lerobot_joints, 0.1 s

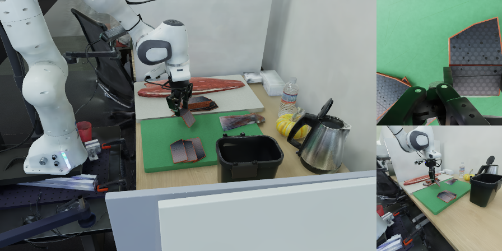R joints 0 -7 7 -150 3 149 49, 442 52 108, 6 2 -100, 71 70 5, 52. Camera 285 -944 741, 15 81 -57, 98 -18 0
{"j1.pos": -0.2, "j2.pos": -7.3, "j3.pos": 7.2, "j4.pos": -150.5, "j5.pos": 2.6, "j6.pos": 148.8, "j7.pos": 48.8, "grip.pos": 59}

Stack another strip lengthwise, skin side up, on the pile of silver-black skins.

{"j1.pos": 1.7, "j2.pos": -4.5, "j3.pos": 8.5, "j4.pos": -146.0, "j5.pos": 1.8, "j6.pos": 146.4, "j7.pos": 43.9, "grip.pos": 13}
